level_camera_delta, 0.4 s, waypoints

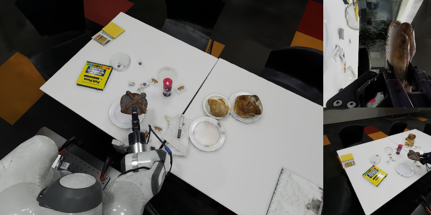R -116 918 453, -13 -4 99, 5 -100 -3, 23. Camera 1072, 1 89 45, 100 -1 0

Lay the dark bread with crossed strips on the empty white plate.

R444567532469494490501
